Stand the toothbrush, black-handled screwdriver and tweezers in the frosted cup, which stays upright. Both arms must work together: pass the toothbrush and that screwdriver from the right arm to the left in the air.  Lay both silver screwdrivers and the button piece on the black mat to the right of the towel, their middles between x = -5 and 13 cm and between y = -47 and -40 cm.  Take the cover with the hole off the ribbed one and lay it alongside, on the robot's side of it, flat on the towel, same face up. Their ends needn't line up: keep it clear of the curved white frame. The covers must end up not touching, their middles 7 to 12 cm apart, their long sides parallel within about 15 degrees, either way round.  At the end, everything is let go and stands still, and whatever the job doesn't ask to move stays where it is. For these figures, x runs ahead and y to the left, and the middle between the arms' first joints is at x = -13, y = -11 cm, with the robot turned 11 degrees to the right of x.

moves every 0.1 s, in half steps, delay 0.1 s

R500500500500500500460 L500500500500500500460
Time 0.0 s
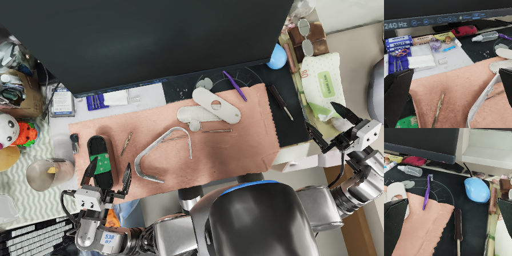C585 R581638271443525578581504558082e582647205 L450642242518524595598495482082e477653185

R500500500500500500460 L500500500500500500460
R500500500500500500474 L500500500500500500460
R500500500500500500493 L500500500500500500473
L500500500500500500486
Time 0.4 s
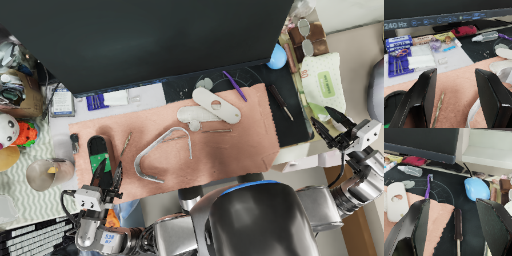C585 R581638271443525578581504558041e582647205 L450642242518524595598495482026e477653185

hold
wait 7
L501500502e498500501
L503504508499504498500e496500505
L508508519498508494500e490502510
